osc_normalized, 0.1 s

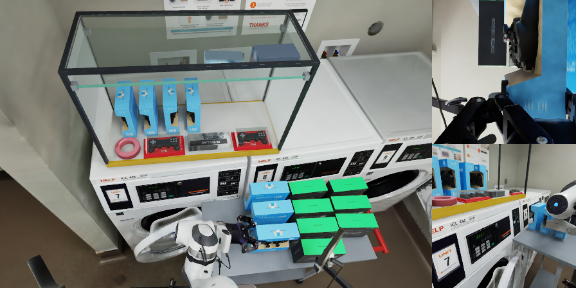R 317 -280 -25, 4 -95 -30, 100 5 -1, 55. Camera 4 -12 1028, 58 -8 -81, -5 -100 7

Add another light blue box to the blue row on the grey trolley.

[0.001, -0.002, 0.003, 0.000, 0.000, 0.000, 0.66]
